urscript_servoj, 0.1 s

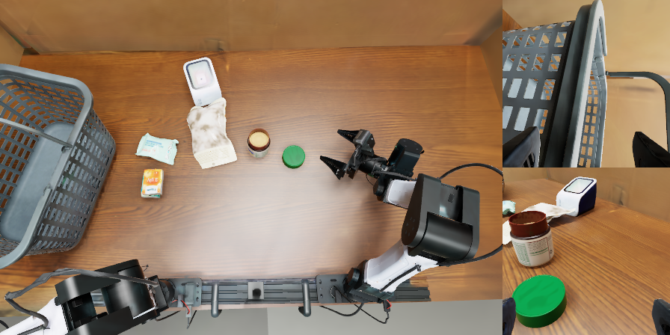R joints -20 108 35 37 -71 -34, 371 -215 94, 58 79 -18, 80 -60 -2, 92. L joints 114 76 62 -41 74 -36, 36 568 296, 81 54 -22, 19 12 97, 55. Camera 52 18 902, 31 -1 -95, -2 -100 0
servoj([-0.3575, 1.8896, 0.6094, 0.6543, -1.2315, -0.5890]) # right
rq_move(20) # right
servoj([1.9886, 1.3211, 1.0806, -0.7095, 1.2921, -0.6264]) # left
rq_move(113) # left

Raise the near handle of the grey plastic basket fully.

rq_move(19) # right
servoj([1.9951, 1.3186, 1.0798, -0.7128, 1.3126, -0.6232]) # left
rq_move(115) # left
